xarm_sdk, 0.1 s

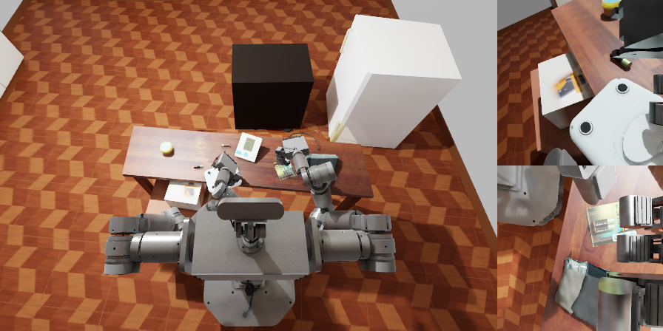R 423 -188 196, -26 0 -97, -85 47 23, 15, tips -60 -78 126, -61 -97 121, -37 -114 121, -6 -90 64. L 395 150 86, -36 53 -76, 93 23 -28, 91, tips -59 64 140, -79 165 130, -58 193 128, -11 105 32. Camera -151 7 1247, 46 -1 -89, -1 -100 0
right.set_servo_cartesian([423.2, -187.7, 195.7, 166.8, -6.7, -117.2])
right.set_gripper_position(101)
right.move_thumb(-60.1, -78.2, 126.1)
right.move_index(-60.9, -96.8, 120.9)
right.move_middle(-36.9, -113.6, 120.9)
right.move_ring(-5.5, -90.0, 64.3)
left.set_servo_cartesian([394.5, 149.7, 85.8, -159.8, -35.4, 91.6])
left.set_gripper_position(598)
left.move_thumb(-59.1, 64.4, 140.5)
left.move_index(-78.8, 164.9, 130.3)
left.move_middle(-58.1, 192.9, 128.5)
left.move_ring(-11.2, 105.0, 32.4)

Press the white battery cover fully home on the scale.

right.set_servo_cartesian([423.1, -187.7, 195.6, 166.8, -6.7, -117.2])
right.set_gripper_position(109)
right.move_thumb(-60.2, -78.3, 125.9)
right.move_index(-60.6, -96.1, 120.3)
right.move_middle(-36.6, -112.8, 120.2)
right.move_ring(-5.5, -90.2, 64.7)
left.set_servo_cartesian([385.6, 147.7, 81.7, -159.8, -35.1, 91.7])
left.set_gripper_position(611)
left.move_thumb(-58.8, 64.7, 140.2)
left.move_index(-78.8, 164.8, 130.3)
left.move_middle(-57.6, 192.0, 128.6)
